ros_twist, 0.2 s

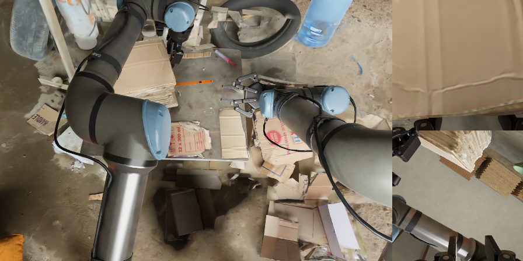R 570 -80 226, -3 100 6, -82 1 -58, 35. L 793 126 121, -10 31 -95, 96 29 0, 66. Camera 35 -30 923, 50 3 -87, 8 -100 1

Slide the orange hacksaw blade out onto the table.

right_twist: {linear: {x: 0.026, y: 0.058, z: -0.043}, angular: {x: -0.16, y: -1.56, z: 0.54}}
right_gripper: {position: 0.036}
left_twist: {linear: {x: 0.000, y: 0.000, z: 0.000}, angular: {x: 0.00, y: 0.00, z: 0.00}}
left_gripper: {position: 0.067}
